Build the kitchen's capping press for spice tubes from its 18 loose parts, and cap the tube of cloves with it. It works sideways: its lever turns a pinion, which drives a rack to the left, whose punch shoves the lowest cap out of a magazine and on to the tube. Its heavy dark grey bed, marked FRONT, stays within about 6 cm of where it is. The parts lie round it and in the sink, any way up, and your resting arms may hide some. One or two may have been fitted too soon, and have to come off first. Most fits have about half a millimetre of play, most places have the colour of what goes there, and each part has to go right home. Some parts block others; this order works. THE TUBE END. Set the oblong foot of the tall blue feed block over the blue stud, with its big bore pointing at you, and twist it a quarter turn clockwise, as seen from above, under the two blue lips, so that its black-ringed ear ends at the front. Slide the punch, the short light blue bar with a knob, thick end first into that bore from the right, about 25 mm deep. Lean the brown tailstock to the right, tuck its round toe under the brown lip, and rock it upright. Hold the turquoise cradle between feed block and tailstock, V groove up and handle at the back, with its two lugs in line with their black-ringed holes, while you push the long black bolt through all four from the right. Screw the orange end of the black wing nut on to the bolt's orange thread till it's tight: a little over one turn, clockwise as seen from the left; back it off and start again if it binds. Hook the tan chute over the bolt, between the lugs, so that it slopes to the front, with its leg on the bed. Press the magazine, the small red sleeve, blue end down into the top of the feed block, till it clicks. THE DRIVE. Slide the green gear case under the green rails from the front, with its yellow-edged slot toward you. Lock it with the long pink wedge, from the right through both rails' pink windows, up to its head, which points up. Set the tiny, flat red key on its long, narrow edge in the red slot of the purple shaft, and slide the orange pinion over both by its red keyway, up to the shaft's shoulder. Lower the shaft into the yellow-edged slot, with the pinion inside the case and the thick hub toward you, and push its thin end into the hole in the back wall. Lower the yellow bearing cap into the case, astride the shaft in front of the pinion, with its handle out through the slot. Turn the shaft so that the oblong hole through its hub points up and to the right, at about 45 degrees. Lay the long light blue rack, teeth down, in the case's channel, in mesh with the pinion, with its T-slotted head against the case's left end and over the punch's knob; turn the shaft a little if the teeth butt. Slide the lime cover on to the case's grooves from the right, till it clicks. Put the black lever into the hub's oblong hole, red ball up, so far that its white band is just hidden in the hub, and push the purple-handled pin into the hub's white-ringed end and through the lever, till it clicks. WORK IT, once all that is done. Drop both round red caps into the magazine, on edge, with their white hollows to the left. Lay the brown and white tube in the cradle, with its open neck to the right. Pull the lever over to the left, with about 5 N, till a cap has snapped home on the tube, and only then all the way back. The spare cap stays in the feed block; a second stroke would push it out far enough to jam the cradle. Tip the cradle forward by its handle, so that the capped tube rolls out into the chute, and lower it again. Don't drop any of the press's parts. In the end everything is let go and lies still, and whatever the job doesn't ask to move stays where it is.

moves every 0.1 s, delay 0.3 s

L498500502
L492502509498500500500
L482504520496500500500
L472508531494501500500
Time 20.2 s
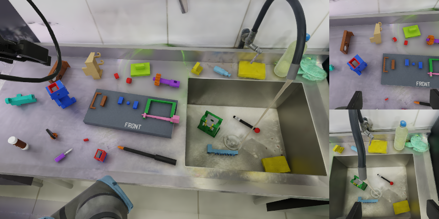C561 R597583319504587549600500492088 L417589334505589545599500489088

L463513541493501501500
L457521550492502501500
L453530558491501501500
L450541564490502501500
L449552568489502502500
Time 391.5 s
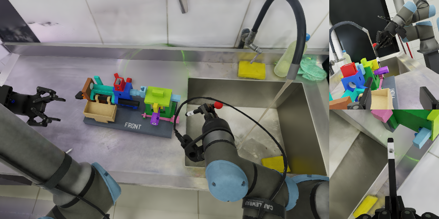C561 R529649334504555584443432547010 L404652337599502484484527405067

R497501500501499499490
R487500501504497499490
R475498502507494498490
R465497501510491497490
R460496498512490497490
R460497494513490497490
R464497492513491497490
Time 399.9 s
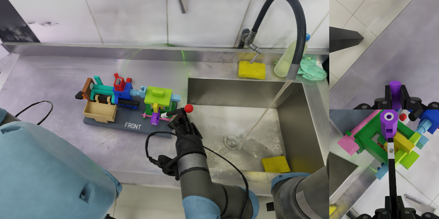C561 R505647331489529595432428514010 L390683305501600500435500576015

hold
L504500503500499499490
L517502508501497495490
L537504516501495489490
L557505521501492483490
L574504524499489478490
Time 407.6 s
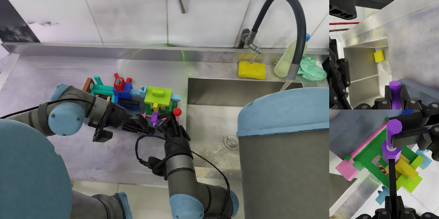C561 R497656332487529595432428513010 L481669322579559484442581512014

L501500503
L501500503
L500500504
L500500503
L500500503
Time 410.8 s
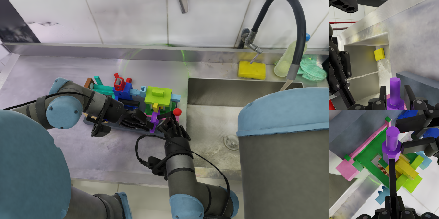C561 R497656332487529595432428513010 L479667326579559484442581512026

hold
hold
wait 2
R500500500500500500514
R500500500500500500512
R500500500500500501512
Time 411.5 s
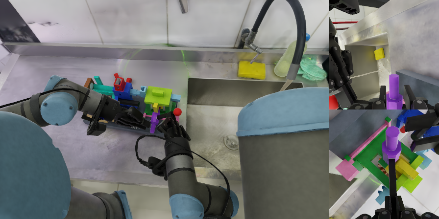C561 R497656332487529595432428513010 L476666326579559484442581512026

hold
hold
hold
hold
hold
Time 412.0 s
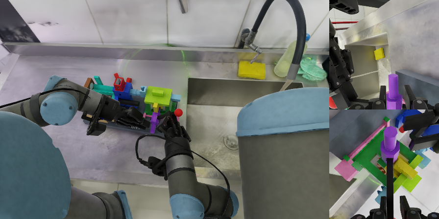C561 R497655332487529595433427513022 L476666326579559484442581512026

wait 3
R500499497
R500498495
R501497493
R501497494
R501497494
R500497495
R500498496
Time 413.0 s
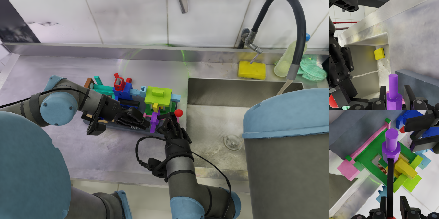C561 R497655331487529595432428513022 L476666326579559484442581512026

R500498497
R500498497
R500497496
R500498496
R500498497
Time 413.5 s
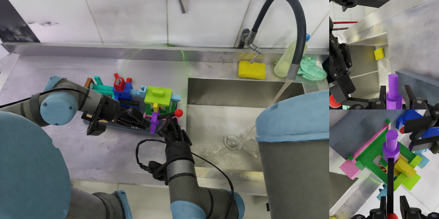C561 R497655329487529595432427513022 L476666326579559484442581512026

R500498498
R500498497
R500498497
R500498497
R500498498
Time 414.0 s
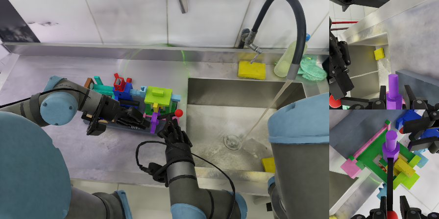C561 R497654327487529595432427513022 L476666326579559484442581512026

R500498497
R500498497
R500498497
R500498498
hold
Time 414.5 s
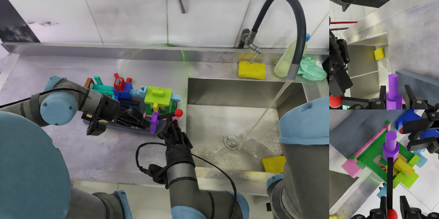C561 R497654326487529595432427513022 L476666326579559484442581512026

hold
hold
hold
R500500500498500501500
R498501500493501506500
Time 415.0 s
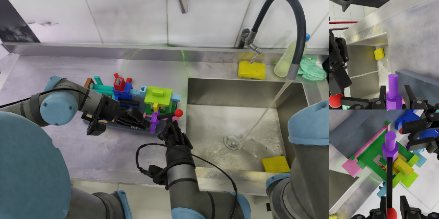C561 R497654326487529595432427513022 L476666326579559484442581512026

R496501499486502513500
R493498497480503520500
R493494493476504525500
R493488488472505529500
R494480482470506531500
R496472477469506531500
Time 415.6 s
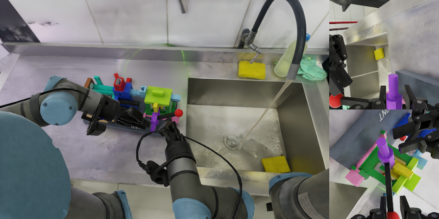C561 R496653325481546587449420532022 L476666326579559484442581512026

R500466473470506529500
R503464472473505526500
R505465472477504522500
R506470477482503517500
R505479484488502511500
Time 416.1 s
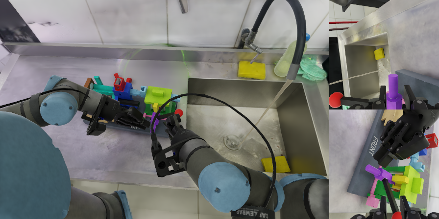C561 R494643315463567564487428568022 L476666326579559484442581512026

R502490493495501505500
R500498498
hold
hold
hold
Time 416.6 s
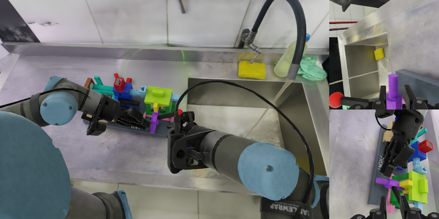C561 R496633308451571551503443582022 L476666326579559484442581512026

hold
R500502502498500499500
R501505508494501497500
R503509516487503494500
R505512524480506493500
R509513530474508494500
R512512535471509497500
